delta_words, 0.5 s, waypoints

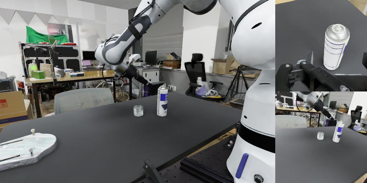R 70 167 838, 81 56 18, 20 2 -98, 87. Camera 358, 0 24 97, 100 0 0

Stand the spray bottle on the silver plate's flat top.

R right 4 up 3 near 14 tipnear 2 tipleft 1 open 1
